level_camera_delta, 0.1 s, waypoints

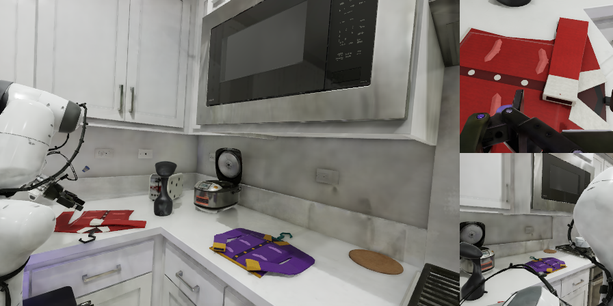R -666 338 1033, 73 55 40, 49 -1 -87, 87. Camera 440, 0 4 100, 100 -7 0

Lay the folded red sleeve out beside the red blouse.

R500505499500498502500
